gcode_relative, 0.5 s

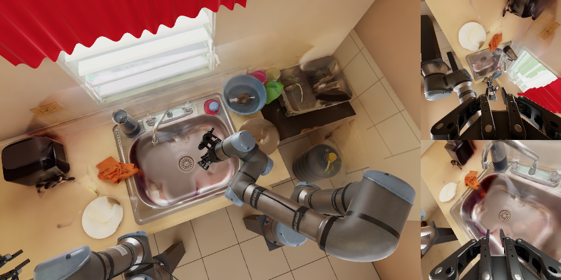R 401 -67 347, 13 50 -86, 65 -70 -31, 28. L 245 571 586, 38 -79 -49, 86 9 51, 35. Camera 173 -26 1395, 28 -10 -95, -34 -94 0

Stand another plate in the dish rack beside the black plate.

T1 G91 G1 X-10.4 Y138.2 Z-10.1 A7.0 B12.4 C-3.8 S28.4
T2 G91 G1 X0.0 Y0.0 Z0.0 A0.0 B0.0 C0.0 S35.2
